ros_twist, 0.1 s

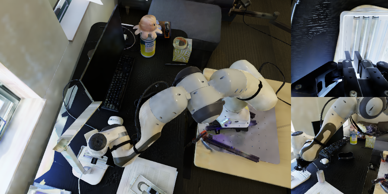R 671 388 40, 22 -1 -98, 3 100 0, 11. Camera 377 529 1102, 9 -45 -89, -98 -21 1

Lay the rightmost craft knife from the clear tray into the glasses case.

twist: {linear: {x: -0.004, y: -0.003, z: -0.021}, angular: {x: 0.00, y: 0.00, z: 0.00}}
gripper: {position: 0.012}
